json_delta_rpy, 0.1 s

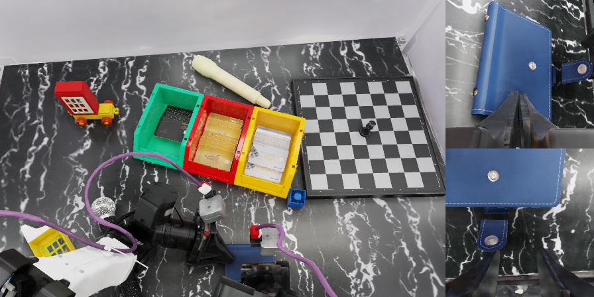R 128 -79 44, 36 -2 -93, -4 -100 1, 33. L 210 -21 32, -19 -93 -31, -83 -2 55, 0. Camera 133 -8 753, 40 -2 -91, -7 -100 -1

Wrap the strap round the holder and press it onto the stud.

{"right": {"position": {"x": 6.6, "y": -0.6, "z": -0.1}, "rotation": {"roll": 0.0, "pitch": 0.4, "yaw": 0.0}, "grip": 0.38}}
